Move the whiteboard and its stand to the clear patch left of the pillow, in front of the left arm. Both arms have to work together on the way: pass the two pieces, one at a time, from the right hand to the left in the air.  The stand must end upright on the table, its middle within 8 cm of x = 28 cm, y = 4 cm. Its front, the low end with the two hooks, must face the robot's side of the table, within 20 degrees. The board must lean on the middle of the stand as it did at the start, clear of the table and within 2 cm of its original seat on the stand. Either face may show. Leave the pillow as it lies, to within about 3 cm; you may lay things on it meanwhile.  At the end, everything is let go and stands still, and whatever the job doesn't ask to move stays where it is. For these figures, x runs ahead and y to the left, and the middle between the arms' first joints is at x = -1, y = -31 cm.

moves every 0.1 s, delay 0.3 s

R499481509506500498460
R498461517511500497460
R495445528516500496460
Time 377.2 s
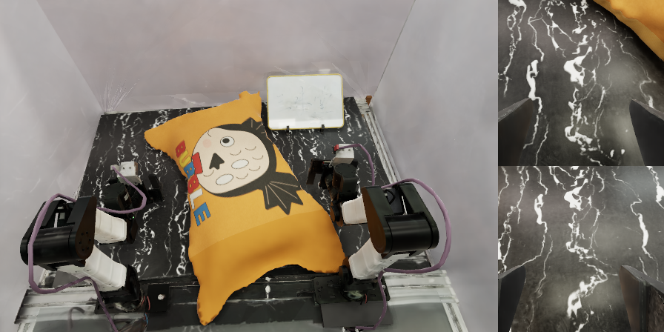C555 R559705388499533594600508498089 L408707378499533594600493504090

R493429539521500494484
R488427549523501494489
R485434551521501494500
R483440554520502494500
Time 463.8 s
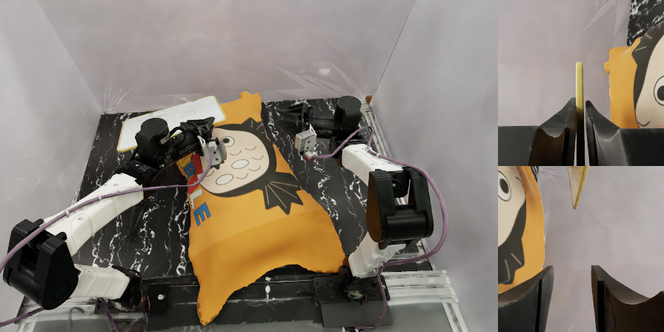C555 R517650397402502519502403523035 L472642388572512569517593467006

L458525501489480498495
L465526501490483499495
L461525501490481499495
L459525501490479498495
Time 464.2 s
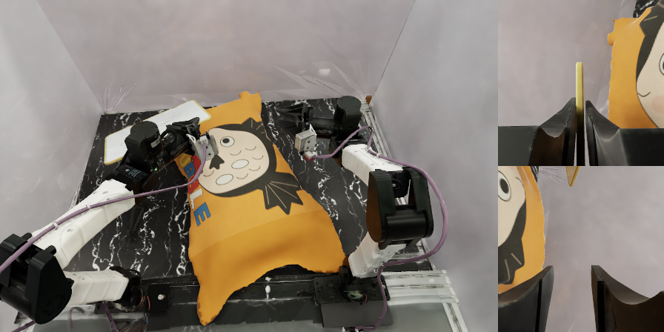C555 R517650397402502519502403523035 L461643388560513579526590466006

L467527500490483499495
L462527500490481498495
L459527500490479497495
R495499500494498501500 L453529499489476496495
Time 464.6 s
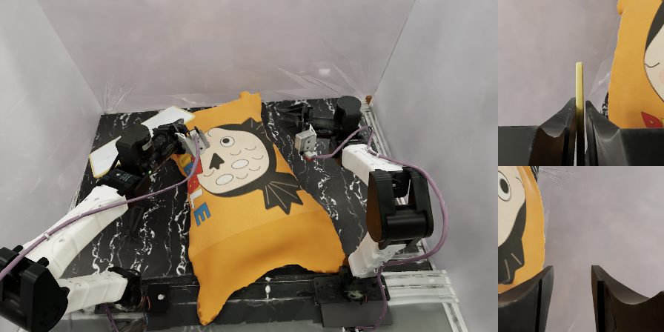C555 R517650397402502519502403523035 L450643388545514588535588468006

R490498499487497502500 L449530499489473496495
R485497499481495502500 L449530499490472496495
R481495499477494503500 L450531499490472496495
R478496498475493503500 L450533498490472495495
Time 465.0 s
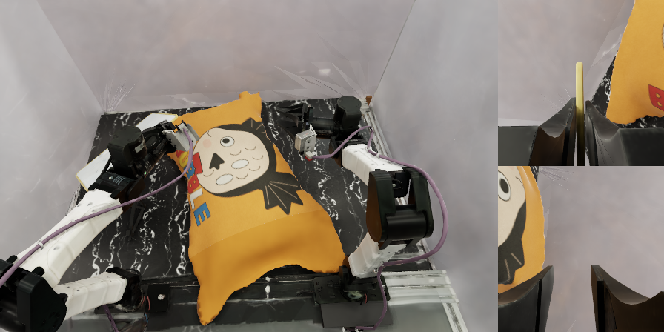C555 R517650397402503519502403524035 L439644388528516595545585472006

R477503496472493504500 L450532497490472495495
R478506496470492504500 L451532496491471495495
R478506496469492504500 L453532496491471496495
R478503496470492504500 L455532496492471496495
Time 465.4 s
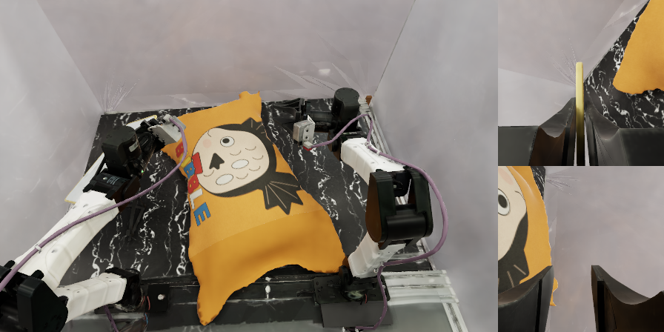C555 R514647398401503517503407537035 L425645388504518598556581483006

R478501494470491504500 L455532497492471496495
R477501493471491504500 L456532498492471496495
R477501493471491504500 L457530497493471496495
R477501494471491503500 L458526497494471496495
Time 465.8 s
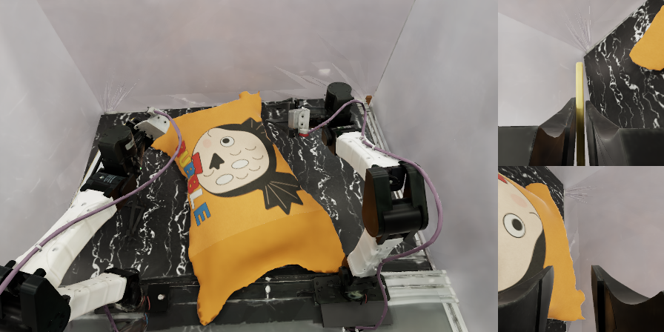C555 R509647397401503512504418557035 L412647386479519596563577498006

R477498494472491504500 L460522496495471496495
R478496494473491504500 L461521496495471497495
R478496494473491504500 L462522495495471497495
R478495494474491504500 L463524493495470497495
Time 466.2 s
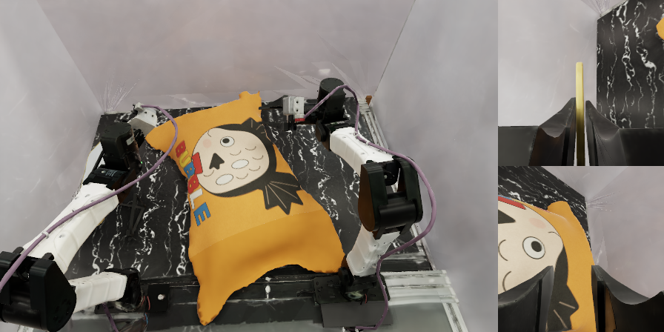C555 R504647396400503506503433574035 L401652385459523588566575511006

R477494494475491504500 L463526492494470498495
R477494494475491504500 L465526491494470498495
R478493494475491503500 L466526489494470498495
R478492494476491503500 L467526488494470499495
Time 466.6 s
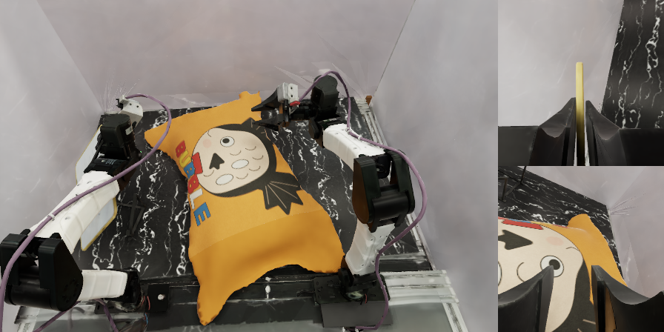C555 R499647395400500500500455589035 L389653385436524573563571532006

R479491494476492503500 L468527487493470499495
R479492494476492504500 L469528486492469500495
R479493494476492504500 L471529484492469500495
R483494495482494503500 L473529482491469500495
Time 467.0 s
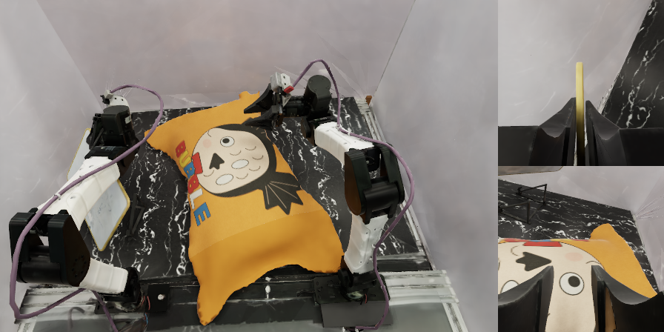C555 R494646394400496494495476597035 L380655385421525555555567549006

R488494496488496502500 L475528480490470501495
R493493496494497501500 L481525479489477502495
R494493498497498501500 L484524477488479502495
R494496499 L487523475487481503495
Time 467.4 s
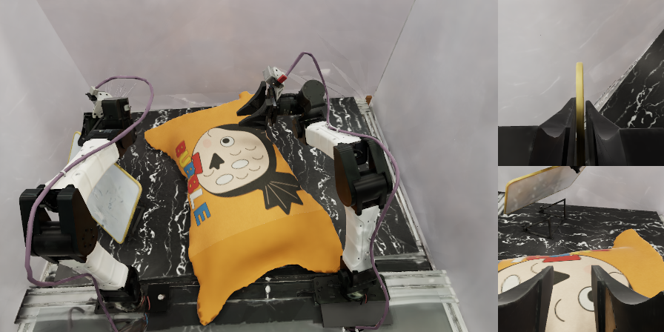C555 R489646393401493489489495599035 L372659385410527533543564564006

R494498500 L487520478487481503495
R494500501 L488520478487484503495
R496502501 L489520476486485504495
R498502501 L490517475485485504495
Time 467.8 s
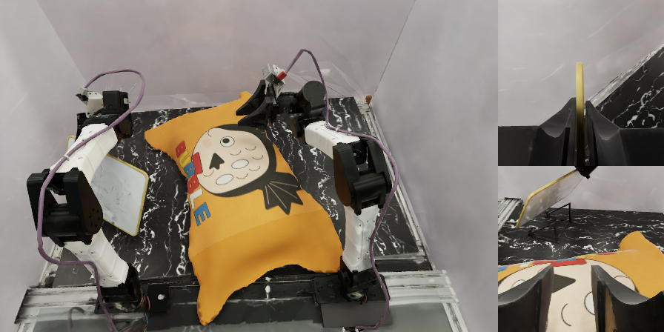C555 R489644392401491488488498599035 L367661385406530517533561572006

L490514477485485505495
L491513478485486505495
L493512475484490505495
L495510475483494505495
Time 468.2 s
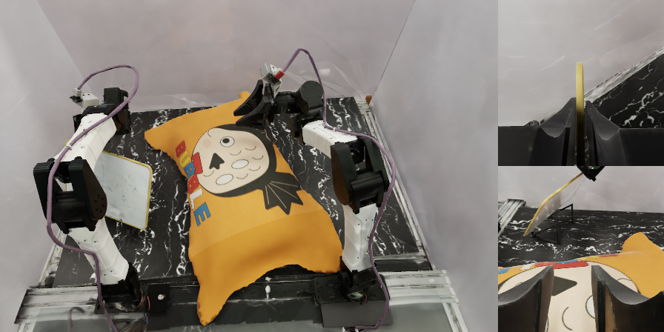C555 R488644392401491487487500599035 L365664384406532506525560576006

L497507478484496505495
L498505481485498505495
L498505483485498505495
L498505484484499506495
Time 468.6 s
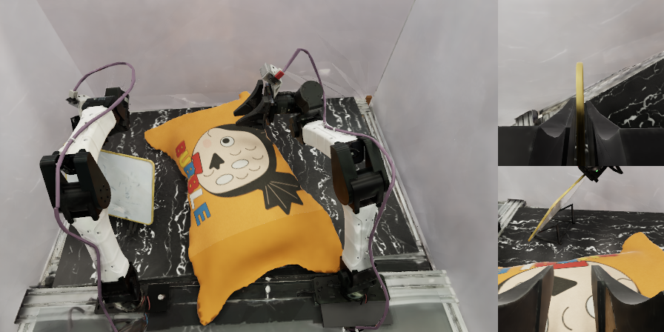C555 R488644392401491487487500599035 L363666383406533498519559578006

L498505484485499505495
L498505486486499504495
L499502488489500502495
L500501490491500501495
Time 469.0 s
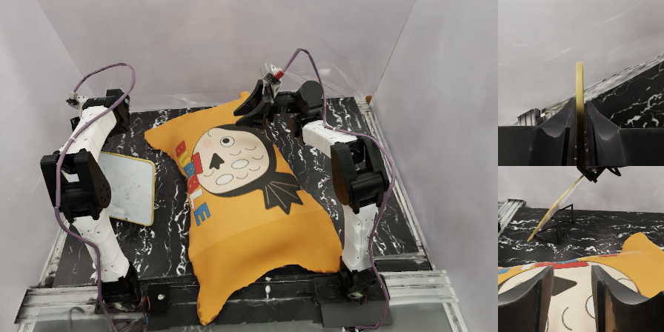C555 R488644392401491487487500599035 L363667382405531495517561577006

L501501493494500500495
L501501495496500500495
L501502497
L501502500
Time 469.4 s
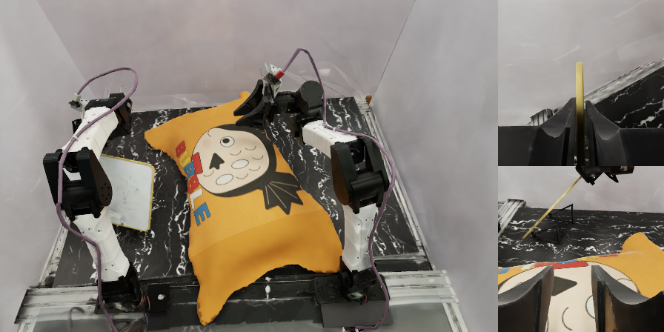C555 R488644392401491487487500599035 L362667380404529493514567573006

L501502501
L501501501
hold
hold
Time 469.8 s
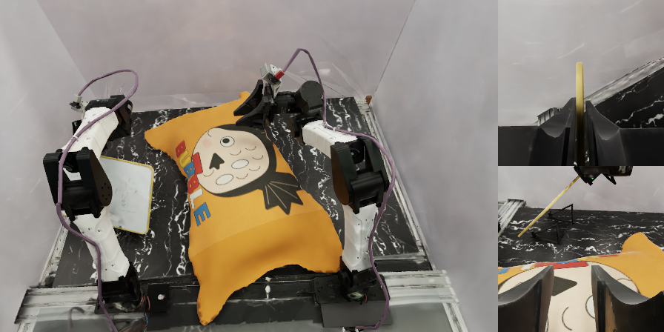C555 R488644392401491487487500599035 L363667378404528491514570570006

hold
L501509507499500500495
L503518512497500500495
L504525517496500501495
L504524520496500501495
L504517517497501502495
L504510513498501502495
L502504509
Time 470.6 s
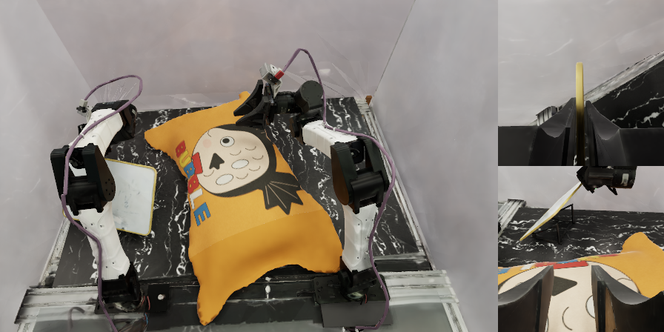C555 R488644392401491487487500599035 L362675381405528489514574566006

L501504506502500502495
L500505504502500502495
L500506503
L500506503502500501495
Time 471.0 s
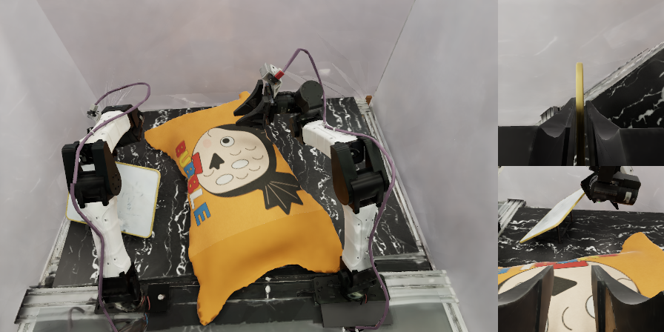C555 R488644392401491487487500599035 L363680383404526488514580559006

L500508502502500501495
L500509502501500501495
L500511502
L500512502500500501495
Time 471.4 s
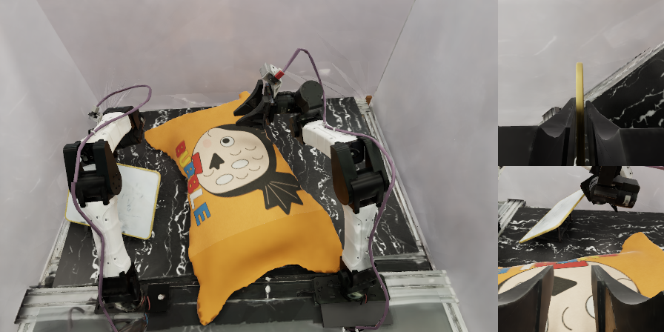C555 R488644392401491487487500599035 L363681382404525487513581558006

L500509502
L500506503
L500503503503499501495
L500502504504499501495
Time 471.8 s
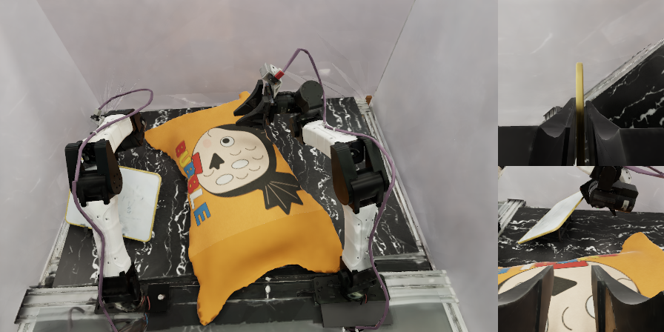C555 R488644392401491487487500599035 L363684382404524487513583555006

L500502504504499501495
L501500505505500500495
L501500505505500500495
L501500505505500500495
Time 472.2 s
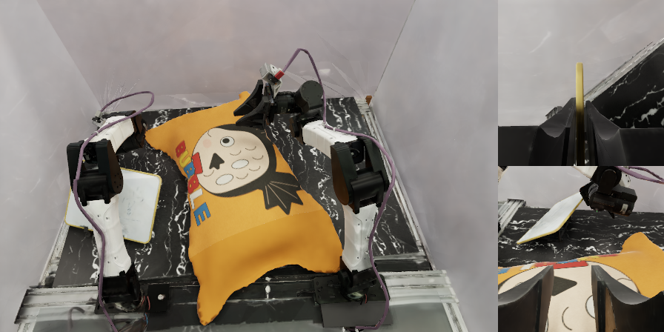C555 R488644392401491487487500599035 L363685381404523486512584553006

L501500505505500500495
L501500505505500500495
L501500504504500500495
L501500503503500500495
L501500503
L500500503
L500500503
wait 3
